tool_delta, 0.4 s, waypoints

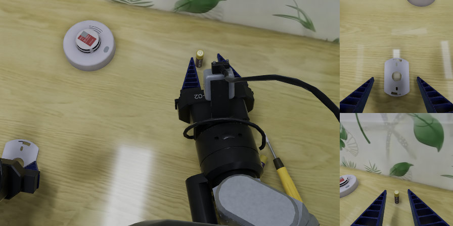R 61 790 375, -15 22 96, 99 0 15, 44. L -271 837 214, 8 84 54, 99 1 -16, 86. Camera 885, 0 94 34, 100 0 0

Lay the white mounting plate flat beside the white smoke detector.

R500500500500500500501 L479502530499506500495
